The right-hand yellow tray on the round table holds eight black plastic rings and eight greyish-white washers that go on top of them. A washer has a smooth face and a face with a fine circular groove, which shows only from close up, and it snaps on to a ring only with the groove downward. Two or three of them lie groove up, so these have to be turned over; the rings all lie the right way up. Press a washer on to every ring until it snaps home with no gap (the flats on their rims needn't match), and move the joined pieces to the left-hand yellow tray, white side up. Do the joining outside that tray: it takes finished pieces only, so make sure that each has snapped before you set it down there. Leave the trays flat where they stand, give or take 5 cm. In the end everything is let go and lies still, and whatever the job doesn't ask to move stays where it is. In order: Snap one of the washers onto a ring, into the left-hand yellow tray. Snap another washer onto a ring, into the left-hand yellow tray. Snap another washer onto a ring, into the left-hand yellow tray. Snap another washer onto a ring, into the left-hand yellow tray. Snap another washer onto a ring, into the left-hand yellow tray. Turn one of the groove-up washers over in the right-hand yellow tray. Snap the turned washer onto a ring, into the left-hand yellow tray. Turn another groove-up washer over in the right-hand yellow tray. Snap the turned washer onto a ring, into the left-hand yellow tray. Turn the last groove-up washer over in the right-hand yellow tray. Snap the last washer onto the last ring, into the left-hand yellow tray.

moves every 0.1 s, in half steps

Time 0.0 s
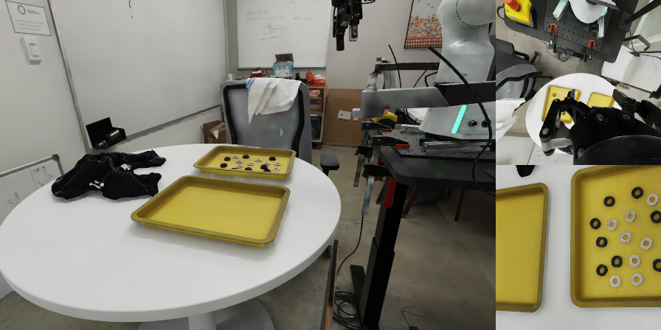C521 R569491448507598480502480402084e676387438

R490514506502504501460
R481528510503508499460
R459546521504512500460
R442560533506516501467
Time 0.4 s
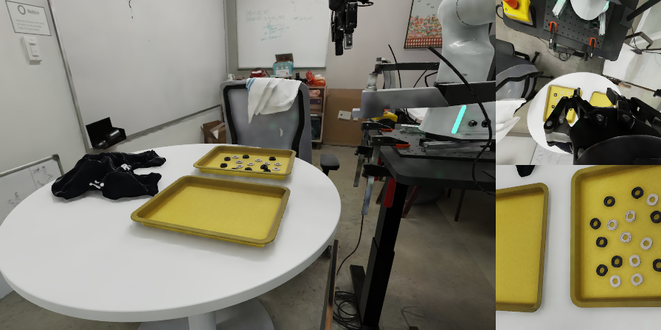C521 R567495449506598481500481402056e671386439

R437562537506516501477
R430562542505516498487
R425560544505516498500
R419560545505516498500
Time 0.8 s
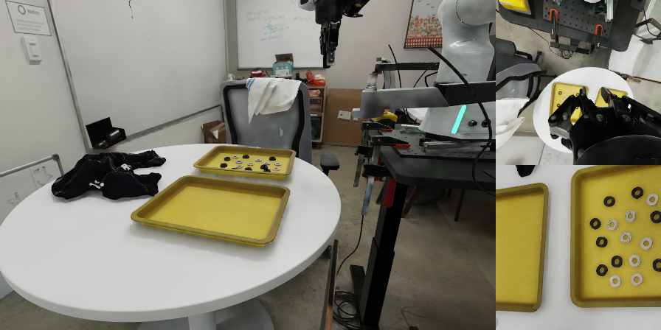C521 R558503454505599484493484402038e658383440

R417562546504518500500
R417562546504518500500
R417562546504518500500
R415562545504518500500
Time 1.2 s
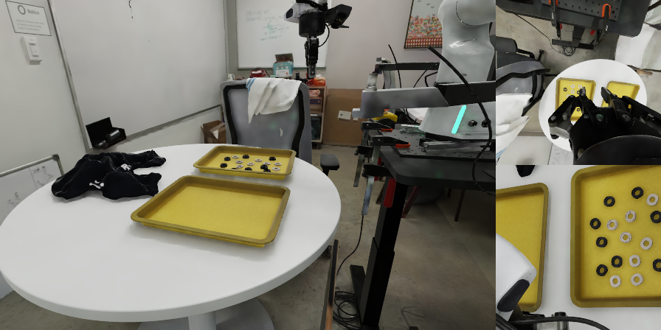C521 R547511460504599486486487402038e641382443

R415562545504518500500
R415562545504518500500
R415562545504518502500
R415564545504516502500
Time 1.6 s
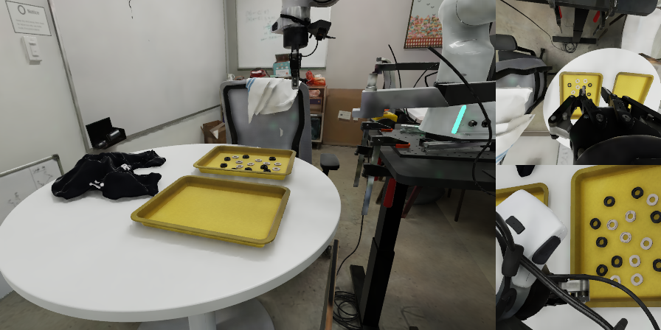C521 R536520466503599489479490403038e626385446

R417564544505516503500
R417564544506518501500
R417564544505518503500
R417564544505518503500
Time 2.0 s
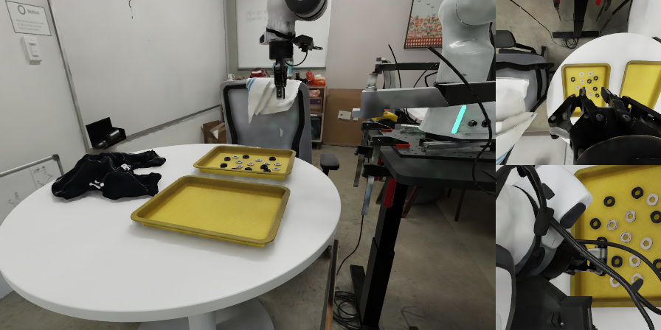C521 R526528472502600492472493404038e612390448

R417566546505518503500
R417566546504518502500
R417566544504518502500
R417568544505516503500
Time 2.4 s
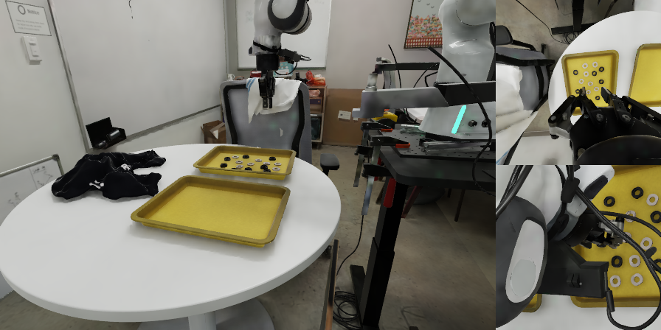C521 R516537478502600494465495406038e600398450

R417570544505516503500
R420570544505516503500
R420572544505518503500
R421574542505518503500
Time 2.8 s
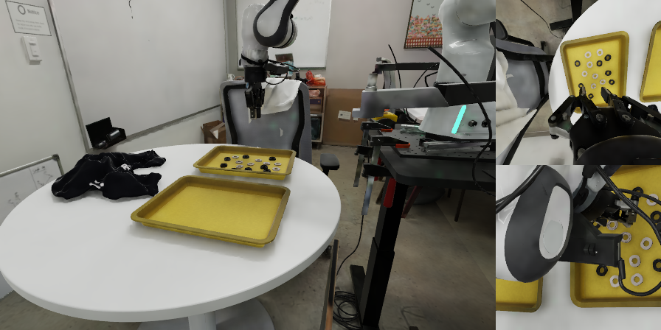C521 R506547483502600497459497409038e590407452

R421574542505518503500
R424578541505516503500
R427580540505514503500
R433578537505512503500
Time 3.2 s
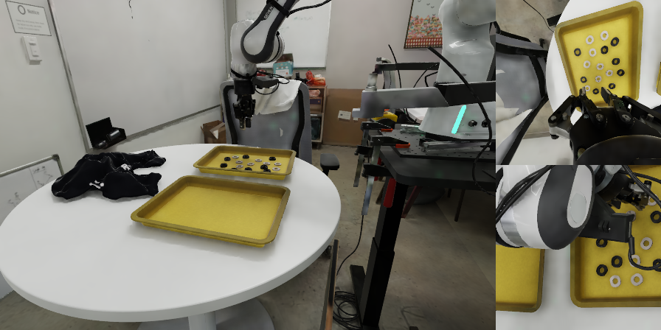C521 R496557488501600499453500412038e581418454

R446560528503510504500
R456554522501508503500
R463546519501506503500
R469542515
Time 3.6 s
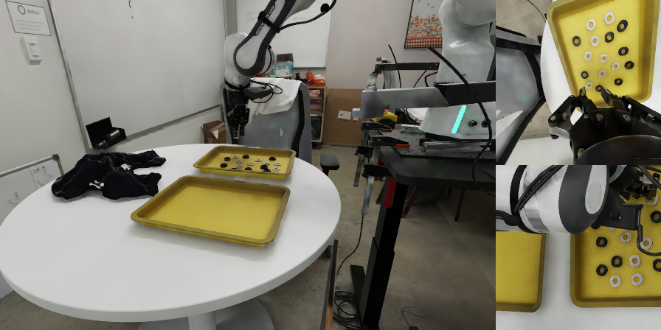C521 R491565491501600500451501413038e576427455

R475538514
R480534512
R484526509
R487522507
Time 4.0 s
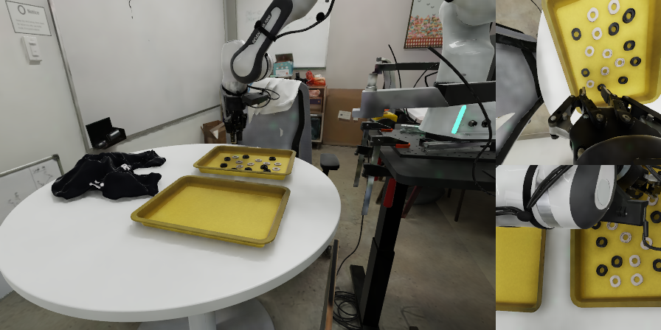C521 R489570493501600501451502413038e573432456

R489520503
R492520502
R492520502
R495516502
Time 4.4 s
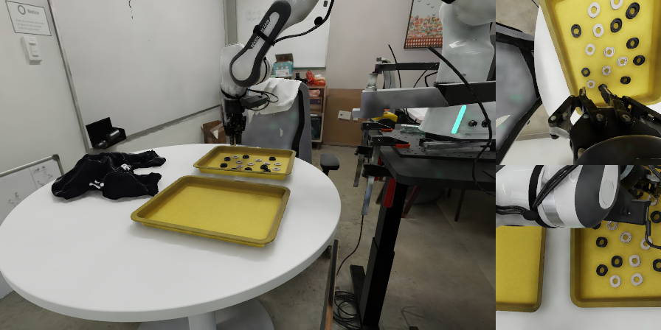C521 R488573493501600501451502413038e573435456

R495510502
R496506500
R496502500
R496502500
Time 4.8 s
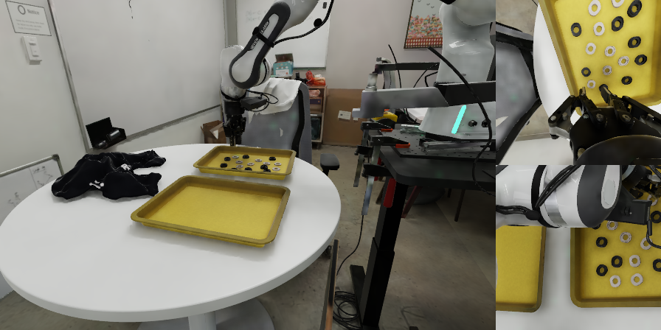C521 R488574493501600501451502413038e572436457

R496502500
hold
hold
hold
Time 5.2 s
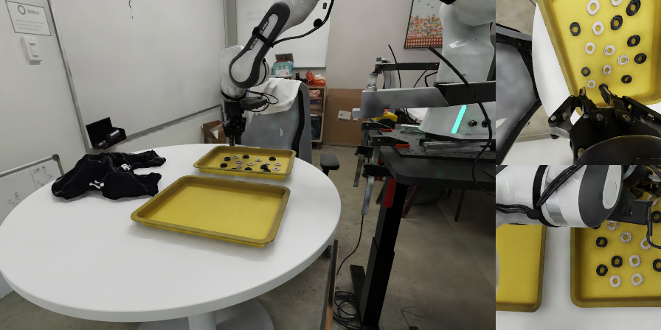C521 R488574493501600500450501414038e572436457

hold
hold
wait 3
R500502500500488500500
R500504500500478500500
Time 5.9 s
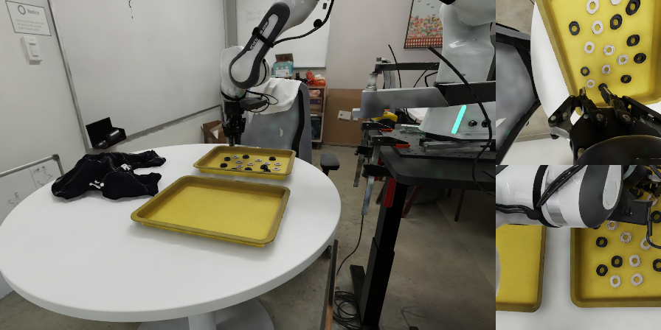C521 R487574493500600500451500413038e572436457

R500510500500462500500
R501514503500450500500
R500518504503444499500
R500520504503442499500
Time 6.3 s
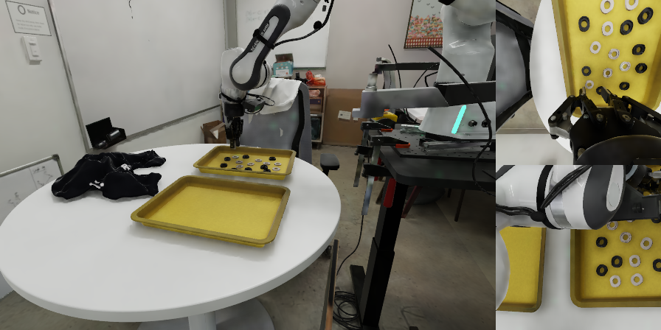C521 R487576492500600499470499405038e572437459

R500516504503456499500
R498516504503454499500
R498514504503450499500
R499514506503448499500
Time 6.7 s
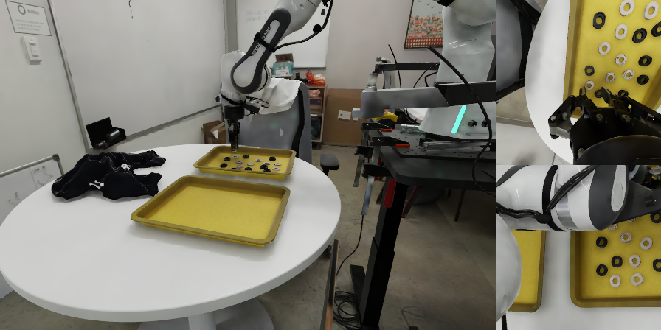C521 R487578492500600499488499401038e572439461

R499514506503452499500
R501512507503466499500
R501510507503478499500
R501506507503486499500
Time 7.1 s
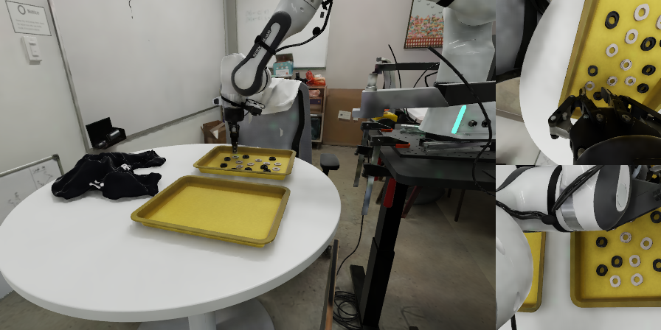C521 R487580492500600499505499400038e572440463

R501504507503490499500
R501502507503490499500
R502500508503492499500
R503500506503492499500
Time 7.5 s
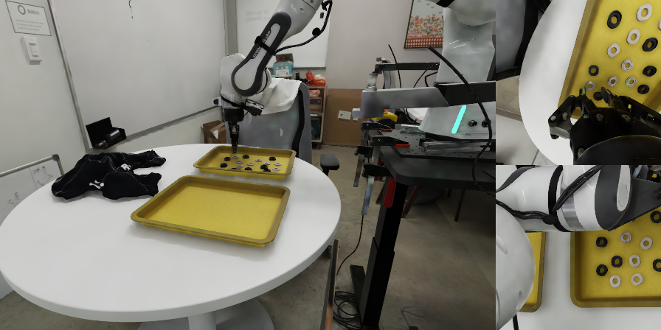C521 R487580492500600499507499400038e572441463

R502500505503494499500
hold
hold
hold
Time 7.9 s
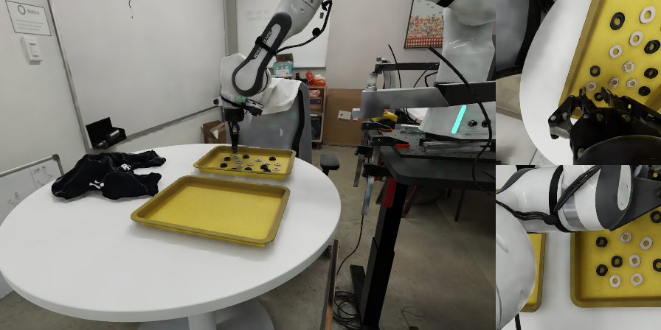C521 R487580493500600500510500400038e572441463

hold
R499512502
R495520504
R495522504
R495524504
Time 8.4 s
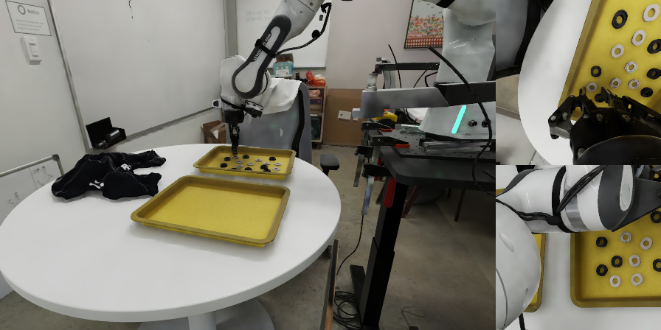C521 R487582493500600500510500400038e572442463

R498522504
R498518504
R499516502
R502514501
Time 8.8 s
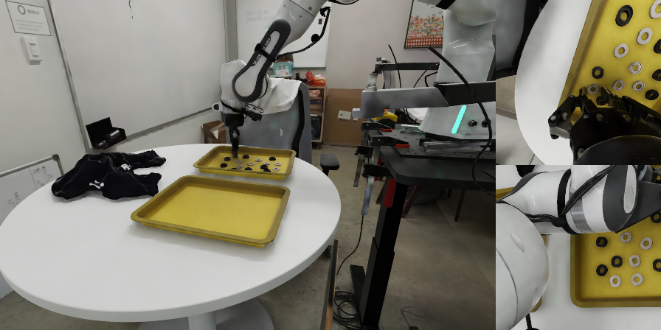C521 R487585493500600500510500400038e571445464

R503514499
R503512499
R503508499
R503510499
R503510499
R503510499
R503510499
R503510499
R503510499
R503510499
R503510499
R503510499
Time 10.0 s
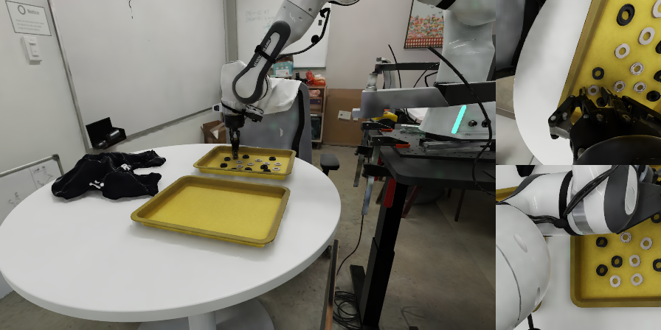C521 R487586493500600500510500400038e571445464

R503510499500500500462
R503508499500500500462
R504508500500500500465
R507510499500502500475
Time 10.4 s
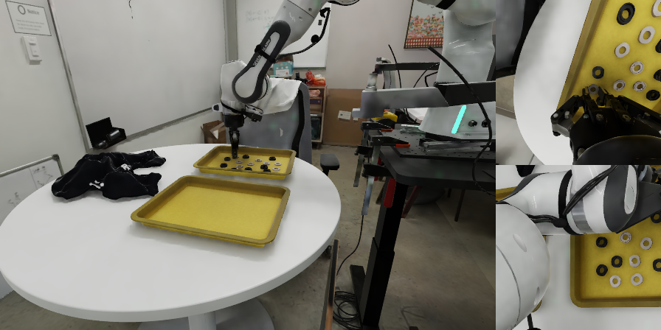C521 R486586493500600500510500401025e571445463

R505496498500502500475
R505484498500502500475
R495456488
R484428480
R477428472
R477438467
R484458466498502495490
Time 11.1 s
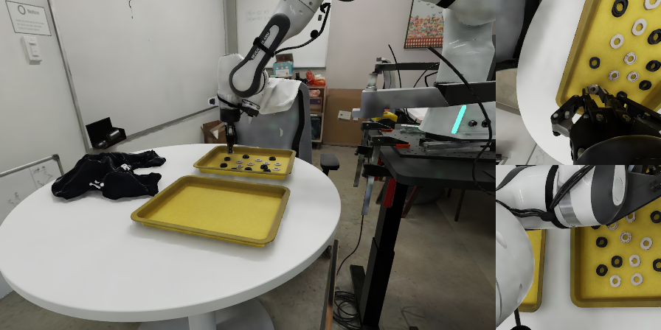C521 R482580490497600500511501401025e572443462

R491472470499504493490
R493478476499504493490
R496480482499504493490
R498488487499504493490
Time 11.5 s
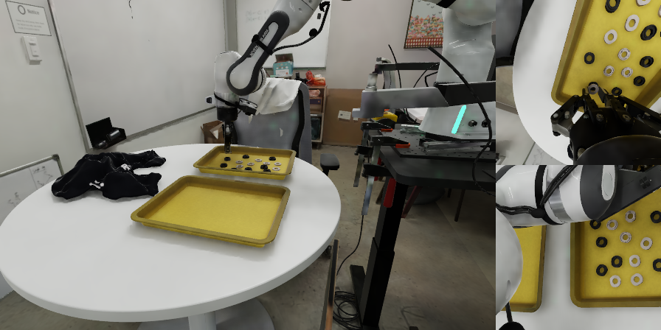C521 R480578488497600500512500401025e571442461

R499496488501506494490
R498504490501506494490
R498504490501506494490
R499500493501504494490
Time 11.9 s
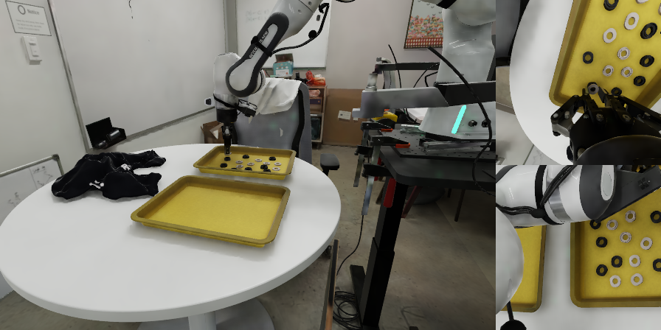C521 R480580487498600500511500401025e571443461

R498494495501504494490
R500490496500504496490
R500488496500504496490
R503486495501504494490
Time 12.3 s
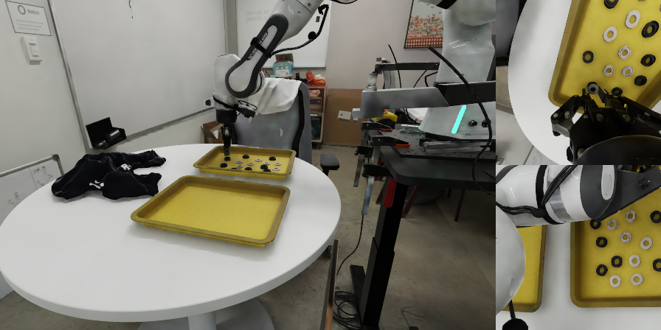C521 R479580487498600500511500401025e571444461

R503488495500504496490
R502490496
R504492500
R505494503
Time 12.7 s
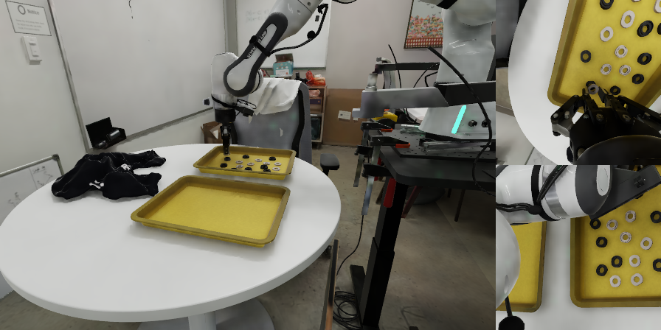C521 R479580486500600500510500400025e570444460

R505494503
R504494502
R503494499
R504496497
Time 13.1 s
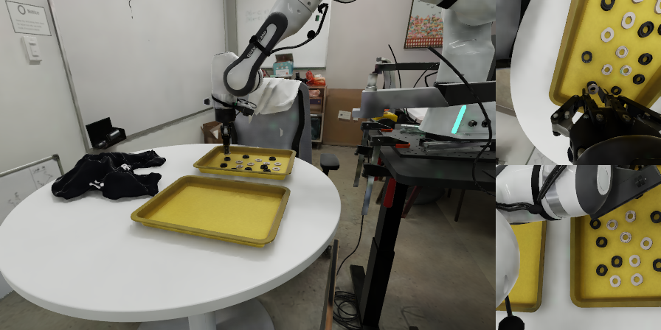C521 R479579486500600500509500400025e570444460

R504498497
R504500497
R504500497
R504500497
R504500497
R504500497
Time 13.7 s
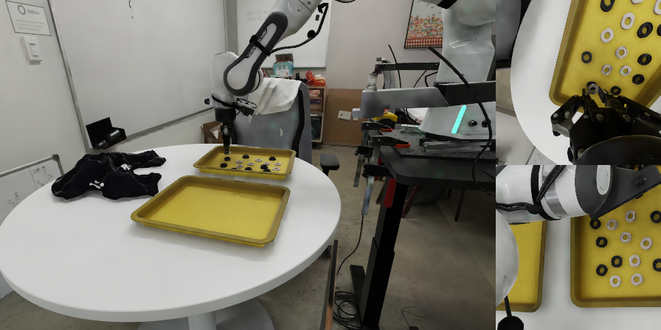C521 R479579486500600500509500400025e570444460

hold
hold
hold
hold
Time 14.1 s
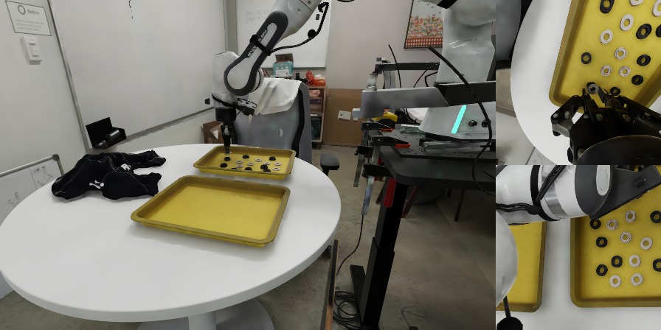C521 R480579486500600500509500400025e570444460

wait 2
R496506500
R494512499
R494514499
R493516501
R493516501
R493516501
R493516501
R493516501
R492516502
R490512502
R487506502
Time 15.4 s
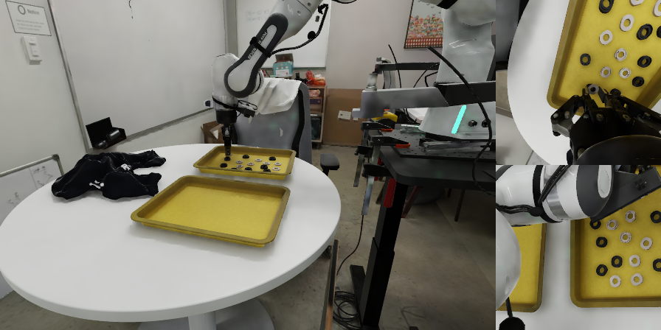C521 R480581486501600499509499400025e570445460

R487502502
R489500503
R495500502
hold
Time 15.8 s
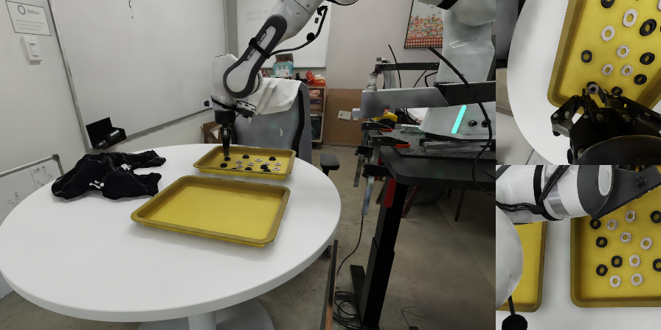C521 R479581486500600500509500400025e570446460

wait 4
R500504500
R498506499
R497512501
R495516502
R495518502
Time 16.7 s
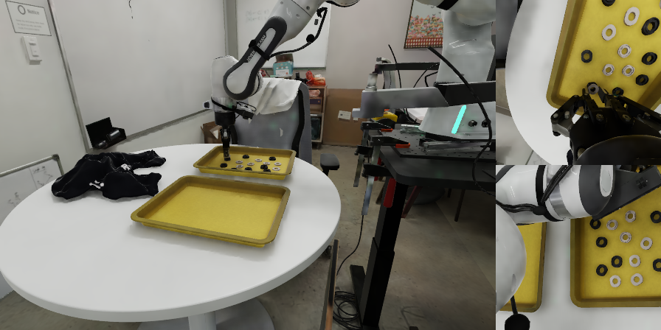C521 R479582486500600500509500400025e570447460

R495520502
R495520502
R497522501
R497522501
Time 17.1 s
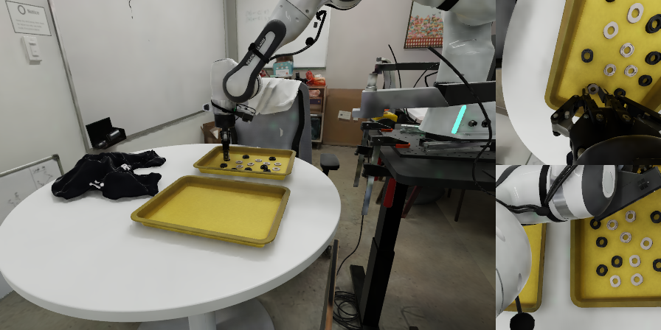C521 R479584486500600500509500400025e569449460

R497524501
R497530501
R497536501
R500500500
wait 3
R501486498
R501472498
R502450488
R504430475
R509428462
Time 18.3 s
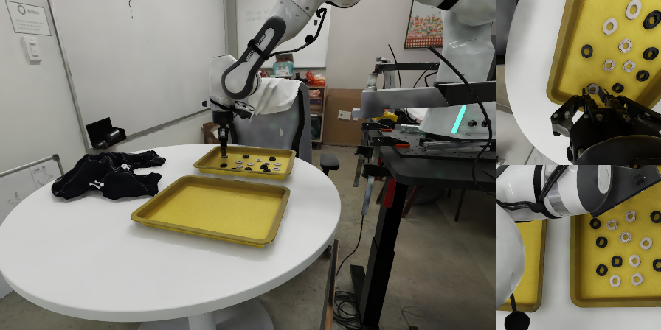C521 R476580485498600500510500400025e570447459

R517432450
R526450460498502495490
R530466473499504493490
R532478487499504493490
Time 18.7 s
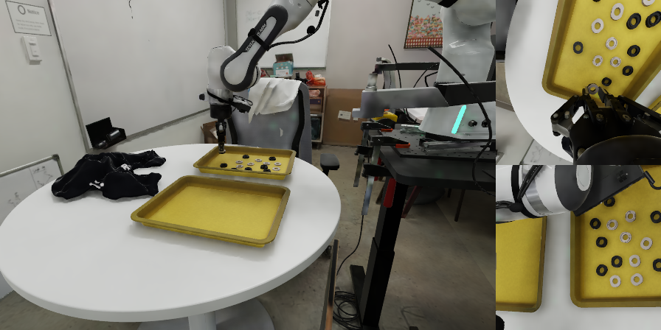C521 R475575480497600500511500401025e570442457

R530484495499504493490
R529484497501504494490
R526484498501504494490
R522484498500504496490
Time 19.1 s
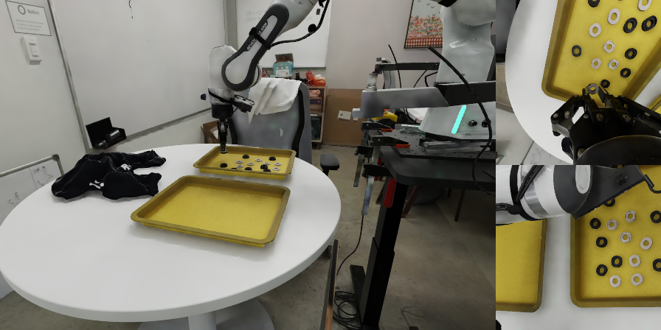C521 R477574480498600499510499401025e571440457

R516486500
R512490499
R506496501
hold
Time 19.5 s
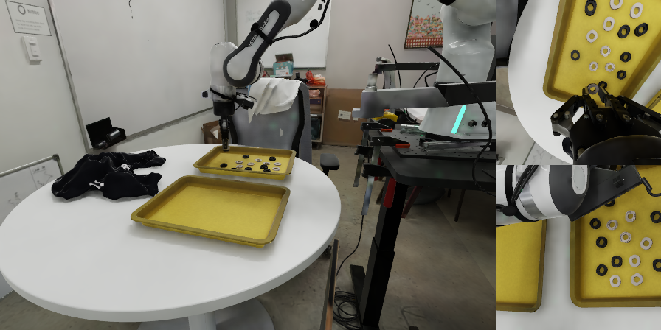C521 R479572479500600499509499400025e572438456

R499504502
R496506503
R496504503
R495504502
R495504502
R495504502
R495504502
R495504502
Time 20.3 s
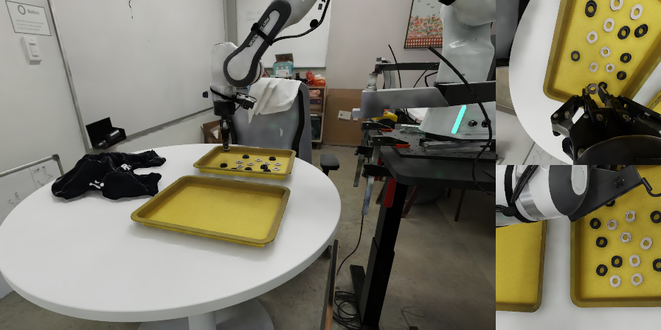C521 R479572479500600499510499400025e572438456

R495504502
R495504502
R495504502
R495504502
R495504502
R495502502
R497502501
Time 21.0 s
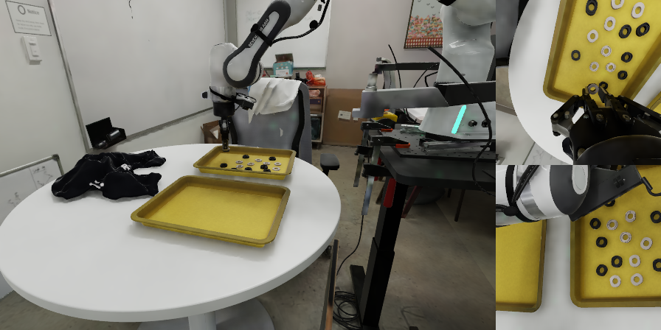C521 R479573480500600500509500400025e571438456

hold
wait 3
R499486488
R498474474
R497468446
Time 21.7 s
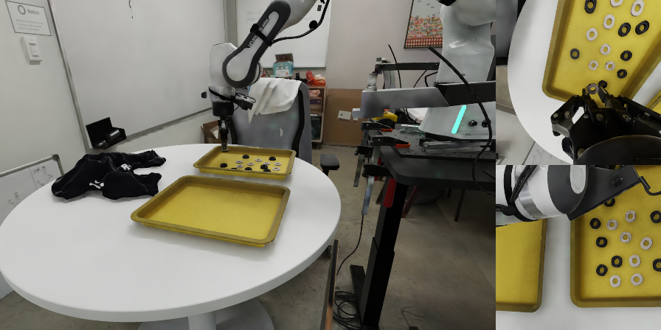C521 R478572478499600500509500400025e571438455

R496464423
R500462414
R506466408
R511470406
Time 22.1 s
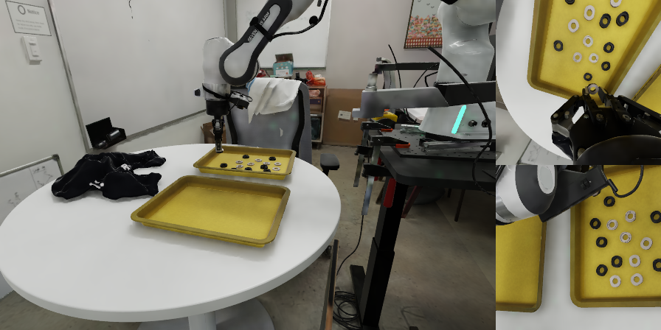C521 R474569465498600500510500400025e571437450

R516474406
R518478407
R518480407
R516482406
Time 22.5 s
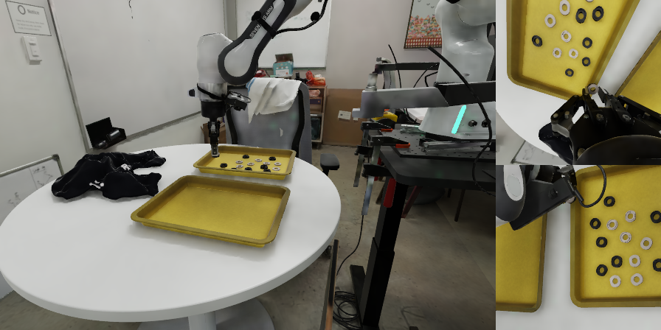C521 R472568450498600500510500400025e570436443

R516486406
R515488408
R512490409
R509494410
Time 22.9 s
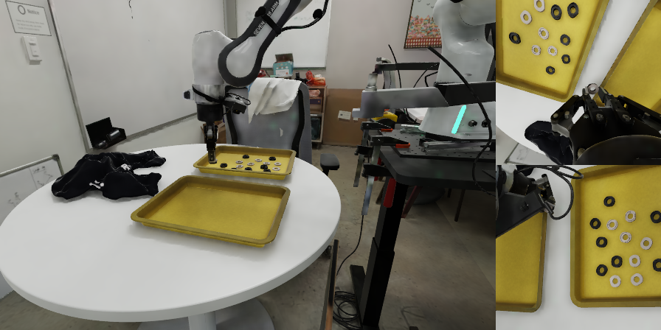C521 R472568437498600500510500400025e570436437

R505498410
R501500410
R496508410
R493516410
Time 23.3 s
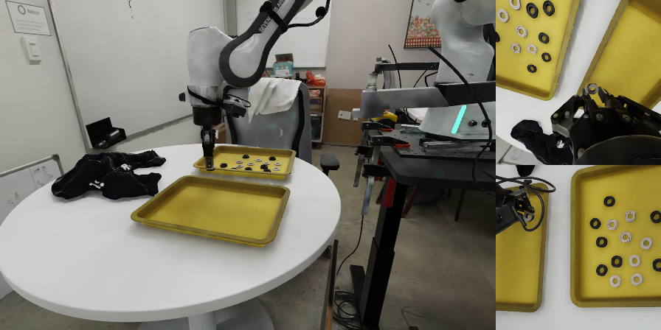C521 R472568420499600500510500400025e570437430

R492524412
R490532413
R489540415
R488540421
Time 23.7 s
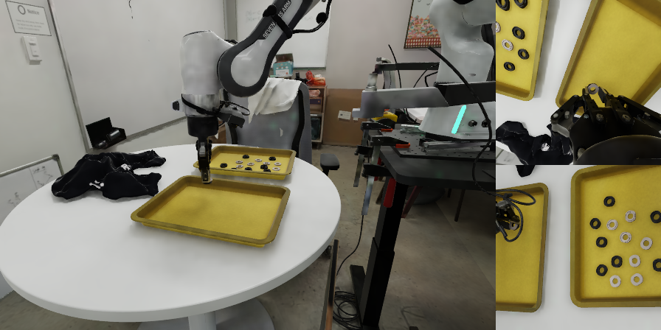C521 R471572407499600500510500400025e570442424

R489532444
R490534459
R490534472
R492534477
